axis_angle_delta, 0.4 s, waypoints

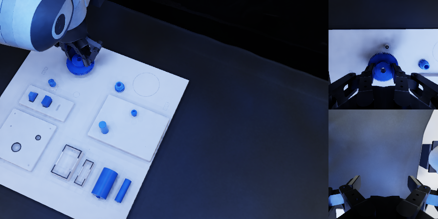R 322 -254 298, -3 0 -100, -100 0 3, 85. L 543 309 71, -1 2 -100, -8 -100 -2, 31. Camera 196 -13 787, 37 13 -92, 33 -94 0

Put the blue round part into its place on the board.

left position: 0.0 0.3 -0.9; rotation: -0.95 -0.08 0.31 1.5; gripper: 0.0
